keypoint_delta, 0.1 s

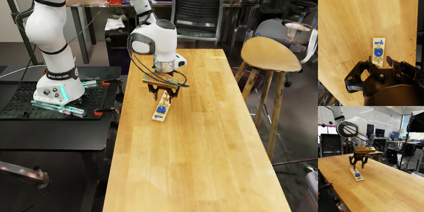R 24 658 791, 0 100 0, -96 0 30, 60. Camera 731, 0 66 75, 100 -1 0

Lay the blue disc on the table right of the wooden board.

R495526500494500500503500496
